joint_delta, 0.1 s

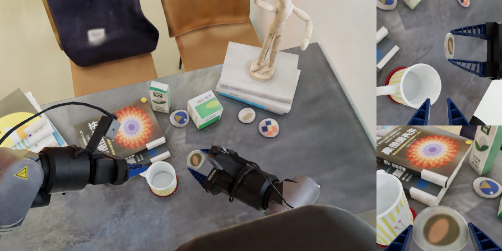R joints 8 -31 25 -116 147 -29 72, 355 -71 105, 66 55 -52, 64 -77 0, 58. L joints -30 50 -25 -105 -89 -69 -89, 351 77 198, 6 -71 -70, -56 -60 57, 17. Camera 141 15 902, 37 -10 -92, -26 -97 0

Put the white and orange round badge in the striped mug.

R522454577514445677447487 L500500500500500500500499
